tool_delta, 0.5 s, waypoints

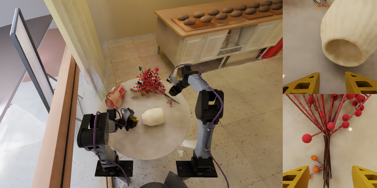R 208 713 609, -40 87 30, 61 1 79, 47. L -59 769 403, 85 37 38, 48 -25 -84, 25. Camera 820, -2 77 63, 100 3 0

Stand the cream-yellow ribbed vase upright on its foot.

R500500500500500500499 L512492541505507504501
